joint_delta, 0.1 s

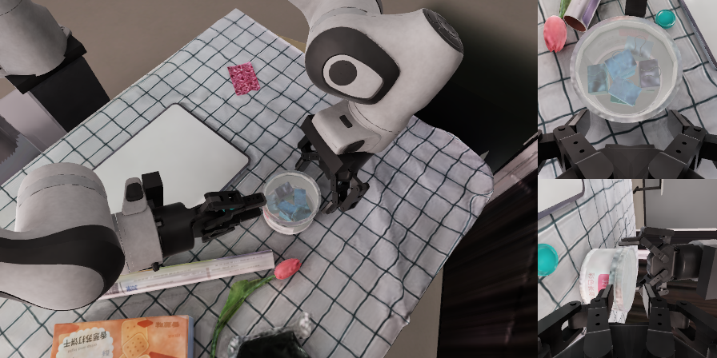R joints 20 59 19 -82 128 145 65, 641 287 75, 41 87 -26, 10 23 97, 34. L joints 14 61 6 -62 -26 105 93, 687 398 31, -14 -40 -91, -95 33 1, 85. Camera 808 142 621, -30 33 -90, 75 67 0

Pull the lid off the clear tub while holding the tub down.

R508526497537474505530500 L504513496521502493498500
